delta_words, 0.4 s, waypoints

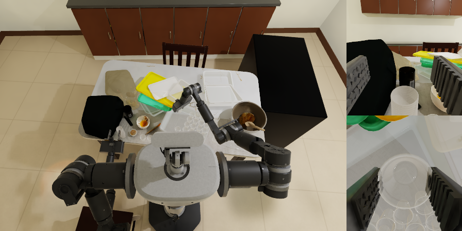R 47 1267 768, -12 98 16, 80 0 60, 41. L -391 1199 546, 5 -12 99, 100 0 -5, 56. Camera 1399, 0 87 49, 100 0 0

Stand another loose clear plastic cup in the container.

R left 1 down 35 tipaway 0 close 3 L right 0 tipaway 0 close 1
